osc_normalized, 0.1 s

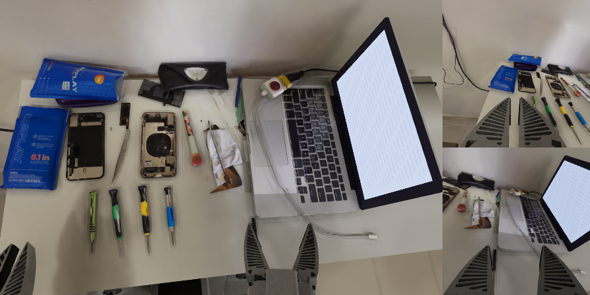R 385 -189 62, 75 -30 -59, -12 -94 32, 99. L 387 240 95, 88 -8 -46, 1 -98 17, 17. Camera 369 -2 609, 32 -16 -93, -10 -99 13

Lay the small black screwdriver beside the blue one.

[-0.031, 0.038, -0.025, 0.116, 0.024, 0.073, 0.10, 0.000, 0.000, 0.000, 0.000, 0.000, 0.000, 0.70]
